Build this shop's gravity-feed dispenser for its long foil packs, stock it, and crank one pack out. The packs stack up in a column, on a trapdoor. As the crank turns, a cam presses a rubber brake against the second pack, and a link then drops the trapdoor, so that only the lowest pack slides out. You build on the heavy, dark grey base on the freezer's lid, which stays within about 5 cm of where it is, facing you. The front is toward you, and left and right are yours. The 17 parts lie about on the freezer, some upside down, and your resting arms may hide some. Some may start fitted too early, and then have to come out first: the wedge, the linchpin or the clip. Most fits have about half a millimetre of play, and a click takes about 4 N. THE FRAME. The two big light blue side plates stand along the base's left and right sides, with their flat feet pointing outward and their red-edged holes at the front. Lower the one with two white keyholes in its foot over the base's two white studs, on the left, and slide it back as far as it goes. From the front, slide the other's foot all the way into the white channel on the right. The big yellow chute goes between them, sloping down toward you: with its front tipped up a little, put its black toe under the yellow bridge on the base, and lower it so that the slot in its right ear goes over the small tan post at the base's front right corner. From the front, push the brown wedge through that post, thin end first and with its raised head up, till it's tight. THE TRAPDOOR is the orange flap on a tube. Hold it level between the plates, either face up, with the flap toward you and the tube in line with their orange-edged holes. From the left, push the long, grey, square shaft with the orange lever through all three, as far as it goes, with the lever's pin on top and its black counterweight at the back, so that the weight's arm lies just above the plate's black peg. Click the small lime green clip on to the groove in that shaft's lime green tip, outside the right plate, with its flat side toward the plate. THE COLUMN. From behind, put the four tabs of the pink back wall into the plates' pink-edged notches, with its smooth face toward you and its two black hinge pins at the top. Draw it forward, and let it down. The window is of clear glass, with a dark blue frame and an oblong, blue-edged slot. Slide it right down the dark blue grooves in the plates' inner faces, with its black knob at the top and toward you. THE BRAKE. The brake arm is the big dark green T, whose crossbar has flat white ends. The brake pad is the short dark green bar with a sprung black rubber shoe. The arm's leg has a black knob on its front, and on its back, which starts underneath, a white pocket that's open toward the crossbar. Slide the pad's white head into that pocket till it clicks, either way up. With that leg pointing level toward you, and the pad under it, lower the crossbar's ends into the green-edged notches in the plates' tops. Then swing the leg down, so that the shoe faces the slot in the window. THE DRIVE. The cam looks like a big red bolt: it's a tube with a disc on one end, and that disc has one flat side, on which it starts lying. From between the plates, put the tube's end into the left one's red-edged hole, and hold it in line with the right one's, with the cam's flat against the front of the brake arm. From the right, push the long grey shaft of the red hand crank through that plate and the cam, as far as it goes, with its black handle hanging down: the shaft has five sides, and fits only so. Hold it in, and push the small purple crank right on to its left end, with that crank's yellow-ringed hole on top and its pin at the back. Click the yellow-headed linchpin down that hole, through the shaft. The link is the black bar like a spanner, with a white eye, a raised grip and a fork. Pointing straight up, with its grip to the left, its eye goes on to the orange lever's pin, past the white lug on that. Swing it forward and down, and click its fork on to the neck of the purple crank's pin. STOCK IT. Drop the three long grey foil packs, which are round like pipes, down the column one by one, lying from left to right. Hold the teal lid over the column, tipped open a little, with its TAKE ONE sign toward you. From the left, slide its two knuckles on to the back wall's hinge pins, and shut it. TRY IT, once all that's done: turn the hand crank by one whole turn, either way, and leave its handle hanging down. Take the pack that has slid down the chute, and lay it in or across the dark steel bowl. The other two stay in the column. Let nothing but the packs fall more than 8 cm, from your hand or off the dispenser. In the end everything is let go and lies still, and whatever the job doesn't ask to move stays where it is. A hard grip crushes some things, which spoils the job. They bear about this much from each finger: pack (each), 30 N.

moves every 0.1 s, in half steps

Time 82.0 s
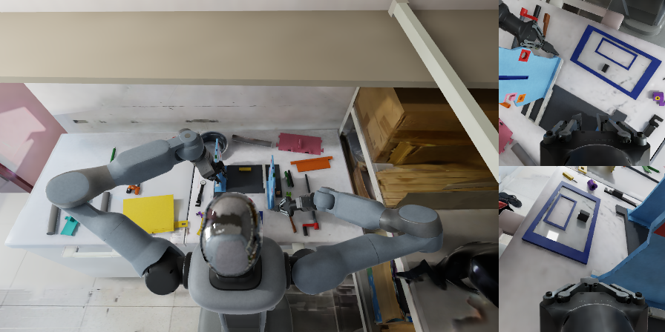C556 R522791381431571517487465593000e623685315 L468744394529595512415531457026e372660334

Re503506494 L438532484493484491500
Re503506492 L438530482493484489500
L438530482493484489500
L440530480493484491500
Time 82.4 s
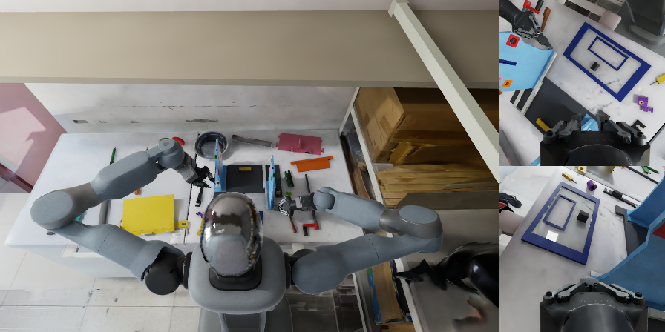C556 R522791381431570517487465593000e624685314 L455750391535593512424536446026e360671323

L438530478493484491500
L440528478493484491500
L440528478493482491500
L440528476495482491500
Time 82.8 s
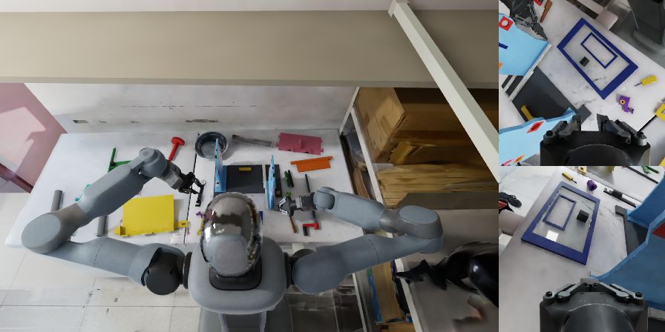C556 R522791381431571517487465593000e624685314 L442755387540591513434538435026e352685309

L442528477495482491500
L445528475493482491500
L443526475495482491500
L443526475495482491500
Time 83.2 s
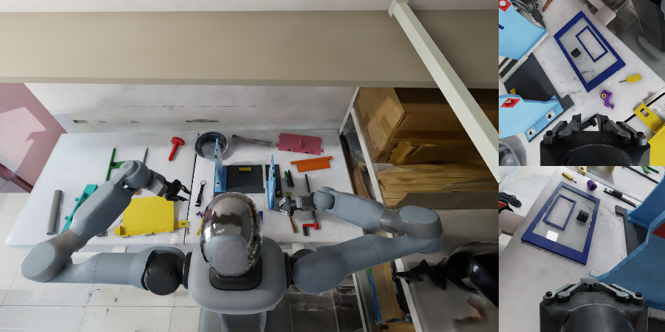C556 R522791381431571517487465593000e624685314 L429761382544589515446539425026e349703294

L445524473495482491500
L443522473495482491500
L445520475497482492500
L443520475497480494500
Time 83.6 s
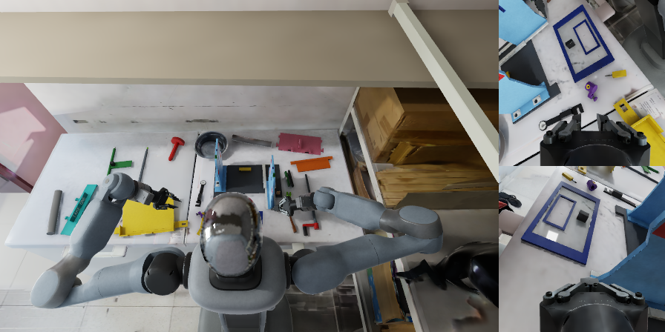C556 R522791381431571517487465593000e624685314 L417766376547586518459539418026e352720279

L441522470495480493500e521534430
L443520471495482493500e519512432
L442522468495480493500
L442522466495480493500
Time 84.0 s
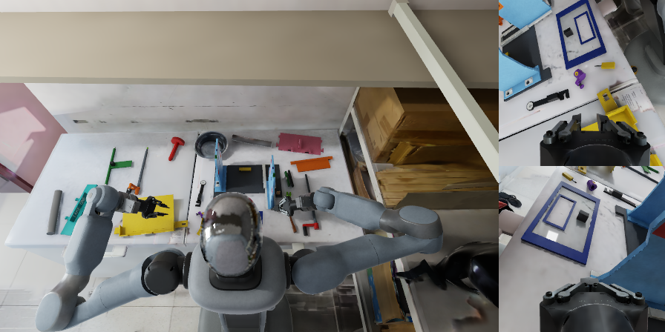C556 R522791381431571517487465593000e624685314 L405770369549584522473538412026e357727266

L442520466497480496500e524500437
L442518466497482496500e522484438
L441520460495482495500
L442520462495480495500
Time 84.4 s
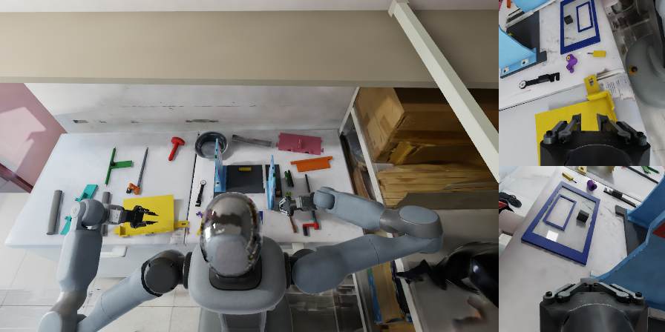C556 R522791381431571517487465593000e624685314 L393774362549583526486537408026e362727254

L444518463495480495500e521478448
L442518462495482495500e516460450
L444520463494484497500
L467514478496488498500
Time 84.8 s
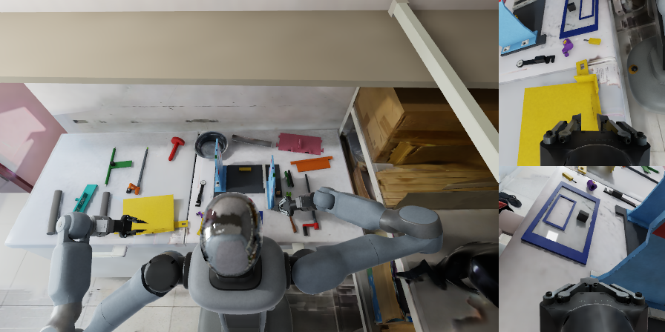C556 R522791381431571517487465593000e624685314 L382777355548583530499535406026e366723245

L474512483498490498500e505462478
L474512483498492498500e501448480
L472516478494492499500
L478512485496492499500
